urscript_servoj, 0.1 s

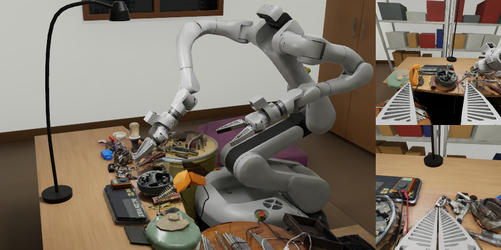R joints 51 -5 -146 -98 150 29 -40, 642 9 84, 70 8 -71, 11 -99 0, 0. L joints 128 -3 -8 -164 -6 18 -6, 337 250 232, 93 -2 -37, -1 -100 2, 119. Camera 1014 1693 864, -32 -88 -34, -94 34 0
servoj([0.8854, -0.0809, -2.5492, -1.7131, 2.6215, 0.5136, -0.6907]) # right
rq_move(255) # right
servoj([2.2314, -0.0439, -0.1331, -2.8537, -0.1063, 0.3068, -0.1025]) # left
rq_move(2) # left

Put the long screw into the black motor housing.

servoj([0.9494, -0.1138, -2.6026, -1.7564, 2.5364, 0.4409, -0.5702]) # right
